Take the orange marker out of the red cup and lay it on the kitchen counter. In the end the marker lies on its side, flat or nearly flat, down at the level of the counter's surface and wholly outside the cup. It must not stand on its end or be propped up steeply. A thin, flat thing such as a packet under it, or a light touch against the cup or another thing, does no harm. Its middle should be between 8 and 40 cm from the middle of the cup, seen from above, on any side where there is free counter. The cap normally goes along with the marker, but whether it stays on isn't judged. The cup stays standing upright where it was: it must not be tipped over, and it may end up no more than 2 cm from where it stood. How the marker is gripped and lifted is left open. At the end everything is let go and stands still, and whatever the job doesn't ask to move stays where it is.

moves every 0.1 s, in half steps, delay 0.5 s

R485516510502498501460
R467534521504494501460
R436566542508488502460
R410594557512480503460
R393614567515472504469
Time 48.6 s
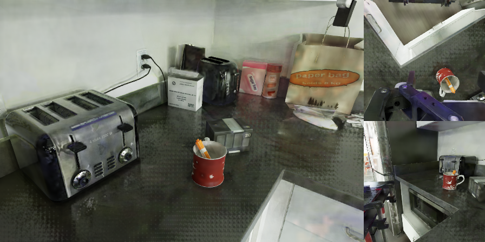C527 R570516357490599493409488461087e608444245

R386624571519468506479
R387628573521464508489
R389628572522462509500
R394628571522462509500
R396628570522462509500
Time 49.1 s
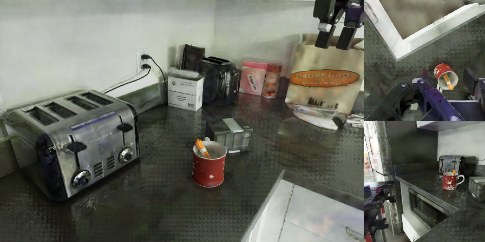C527 R561526364490599498412490454043e606442252

R399632568519466508500
R401636567519468506500
R409642567515474504500
R414644567512480503500
R431624559508488502500
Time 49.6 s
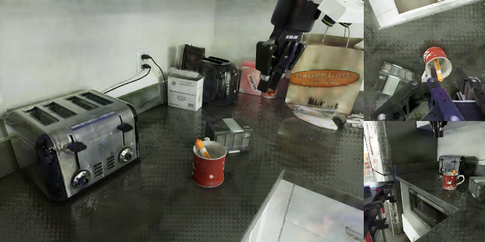C527 R542547375486599509424494436032e598441268

R445606553504492501500
R463566539
R475530528
R484506520
R487492515
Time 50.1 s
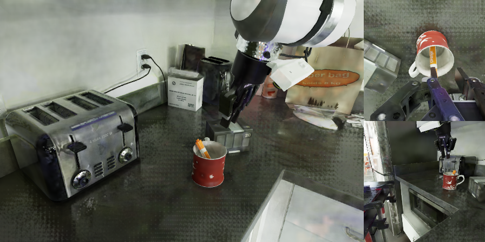C527 R527572384481597515435499424032e584445287

R490490512
R491492508
R494496505
R497498503
hold
